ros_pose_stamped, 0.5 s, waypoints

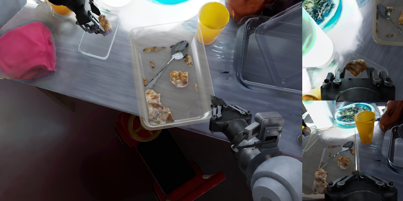R 570 -88 81, 60 40 -70, 42 -90 -16, 2. L 685 231 71, 13 -24 -96, -86 -51 1, 52. Camera 359 -2 811, 22 7 -97, 28 -96 0
right_pose: {position: {x: 0.5702, y: -0.0875, z: 0.0808}, orientation: {x: -0.906, y: -0.168, z: -0.358, w: 0.154}}
right_gripper: {position: 0.0019}
left_pose: {position: {x: 0.6848, y: 0.2306, z: 0.0711}, orientation: {x: 0.860, y: -0.491, z: 0.119, w: 0.072}}
left_gripper: {position: 0.0518}

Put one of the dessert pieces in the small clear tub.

right_pose: {position: {x: 0.5702, y: -0.0875, z: 0.0808}, orientation: {x: -0.906, y: -0.169, z: -0.357, w: 0.155}}
right_gripper: {position: 0.0000}
left_pose: {position: {x: 0.6845, y: 0.2309, z: 0.0438}, orientation: {x: 0.860, y: -0.492, z: 0.119, w: 0.073}}
left_gripper: {position: 0.0481}
